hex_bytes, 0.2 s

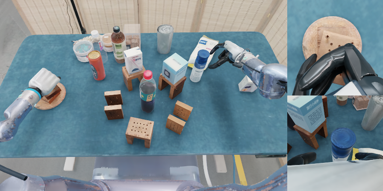R 270 560 528, -73 65 21, 27 0 96, 72, tips -14 85 127, -23 145 140, -27 79 86, -39 82 70, -56 79 65. L -426 648 456, -35 92 19, 48 0 87, 71, tips 12 86 126, 27 146 140, 30 80 88, 41 82 68, 57 79 64. Camera 712, -1 84 54, 100 2 0

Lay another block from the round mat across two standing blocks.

8008008008008008004E880080080080080080080080080080080080080080080062184563A76A7E4943BCB800800800800800800800800800800800800800800800
